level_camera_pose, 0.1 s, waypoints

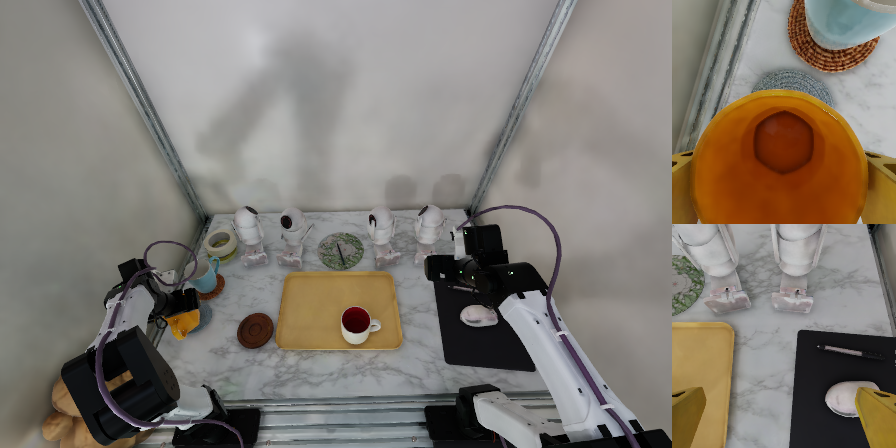R 283 597 417, 2 75 66, 100 -1 -2, 92. L -478 734 378, -15 92 36, 93 1 36, 81. Camera 841, -2 72 69, 100 2 0
R571649354502575566600499498092 L381683345485592536593501536081

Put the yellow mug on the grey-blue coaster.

R572647351499575566600499503093 L381680349486588545595499532040
